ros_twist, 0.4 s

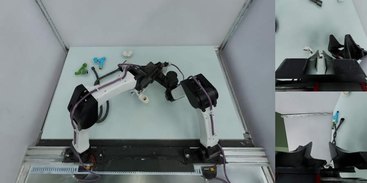R 448 9 132, 64 76 9, 2 10 -99, 65. L 364 26 126, 63 24 -74, 64 -70 32, 14. Camera -124 11 853, 51 2 -86, 1 -100 -2

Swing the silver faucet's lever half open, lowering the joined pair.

right_twist: {linear: {x: 0.001, y: 0.000, z: 0.000}, angular: {x: 0.00, y: 0.00, z: 0.00}}
right_gripper: {position: 0.065}
left_twist: {linear: {x: -0.008, y: -0.017, z: -0.073}, angular: {x: 0.13, y: 0.12, z: -0.05}}
left_gripper: {position: 0.000}
